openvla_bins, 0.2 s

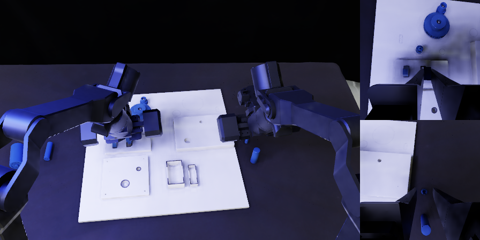R 175 24 840, -8 19 98, 99 -13 11, 28. L -132 38 836, 4 27 96, 99 -14 -1, 9. Camera 713, 0 -65 -76

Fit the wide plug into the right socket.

128 129 128 128 128 128 84 127 129 128 128 128 128 10
